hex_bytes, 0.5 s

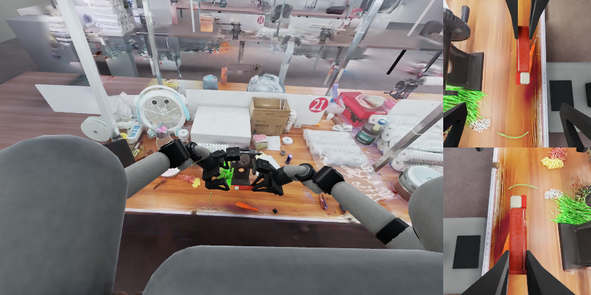R 144 568 359, -72 69 3, 3 0 100, 16. L 38 532 374, 61 79 -2, -3 -1 -100, 89. Base. Camera 689, 3 71 70, 100 -4 0

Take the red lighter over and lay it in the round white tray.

800800800800800800FFF82F84A9747D87E78457FD800800800
